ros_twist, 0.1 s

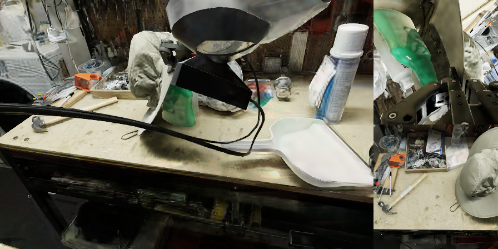R 460 -419 228, 48 70 -53, -46 72 52, 8. Camera -21 -613 430, 77 28 -57, 28 -95 -9

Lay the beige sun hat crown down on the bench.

twist: {linear: {x: -0.032, y: 0.119, z: 0.071}, angular: {x: -0.24, y: -0.02, z: 0.01}}
gripper: {position: 0.000}
